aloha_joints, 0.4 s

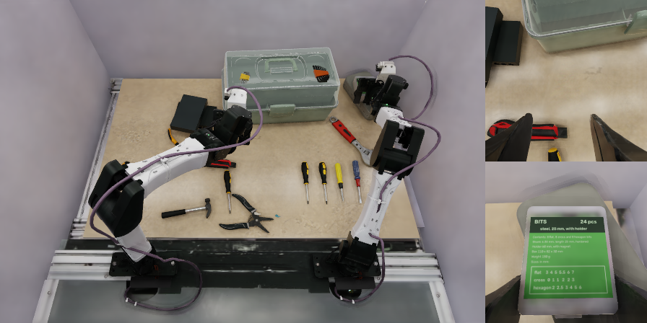R joints -17 143 107 11 -14 -8, 644 -485 77, 92 -3 -39, -3 -100 1, 82. L joints -44 98 75 -15 -31 -23, 383 37 191, 83 -9 -54, -10 -99 1, 59. Camera -159 14 975, 48 -1 -88, 0 -100 1
[-0.769, 1.703, 1.313, -0.261, -0.538, -0.395, 0.64, -0.297, 2.487, 1.875, 0.199, -0.251, -0.137, 0.88]

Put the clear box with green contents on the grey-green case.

[-0.867, 1.642, 1.136, -0.314, -0.662, -0.627, 0.57, -0.305, 2.501, 1.886, 0.215, -0.217, -0.108, 0.50]
